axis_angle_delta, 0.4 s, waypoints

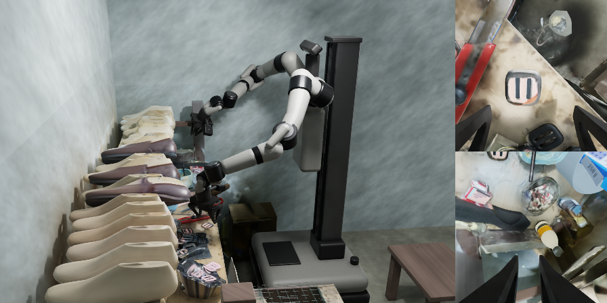R 489 -169 234, 44 -27 -85, 86 38 32, 19. L 453 318 44, -13 -11 -99, -72 69 2, 77. Camera 512 1806 859, -9 -94 -34, -100 9 0

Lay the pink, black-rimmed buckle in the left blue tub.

right position: 0.0 0.0 0.0; gripper: 2.0
left position: 0.6 -1.0 -3.1; rotation: -0.90 0.03 -0.44 1.2; gripper: 6.5
